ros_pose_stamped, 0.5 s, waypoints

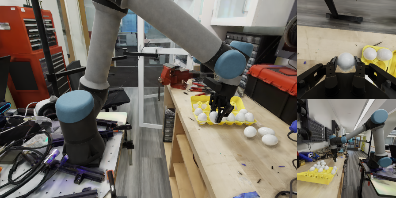R 538 92 100, -12 -1 -99, -9 100 0, 42. Camera 223 -465 455, 4 90 -44, 100 -4 2
pose: {position: {x: 0.5378, y: 0.0915, z: 0.1000}, orientation: {x: 0.046, y: -0.997, z: 0.003, w: 0.062}}
gripper: {position: 0.0420}

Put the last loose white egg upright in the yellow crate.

pose: {position: {x: 0.5709, y: 0.1688, z: 0.0894}, orientation: {x: 0.001, y: -0.934, z: 0.001, w: 0.356}}
gripper: {position: 0.0299}
